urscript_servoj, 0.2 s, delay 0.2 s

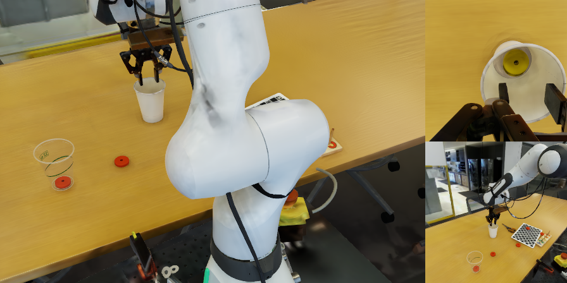R joints -3 29 -5 -105 4 135 -3, 639 -91 127, -1 0 -100, 13 99 0, 42. Camera -465 319 832, 69 -38 -62, -49 -87 -1
servoj([-0.0557, 0.5043, -0.0959, -1.8413, 0.0613, 2.3588, -0.0451])
rq_move(134)

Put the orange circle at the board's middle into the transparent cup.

servoj([-0.1615, 0.3791, -0.1226, -1.9607, 0.0609, 2.3553, -0.1753])
